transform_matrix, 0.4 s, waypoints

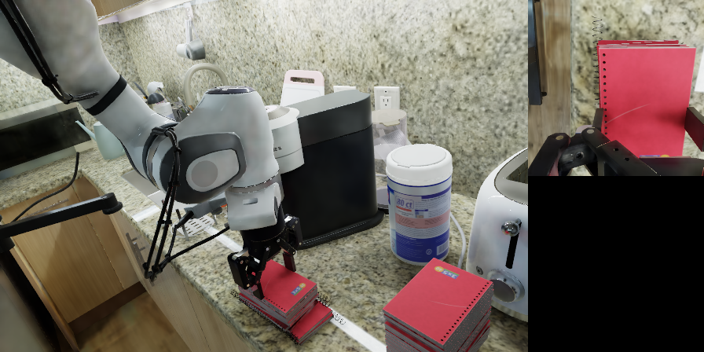R 539 81 64, 0 0 -100, 100 9 0, 76. Camera 302 -333 498, 48 76 -43, 77 -60 -20
matrix: -0.086 0.996 -0.005 0.539 0.996 0.086 0.004 0.081 0.004 -0.004 -1.000 0.064; gripper: 0.076

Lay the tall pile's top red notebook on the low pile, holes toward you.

matrix: -0.094 0.996 -0.007 0.538 0.996 0.094 0.004 0.082 0.005 -0.006 -1.000 0.070; gripper: 0.088
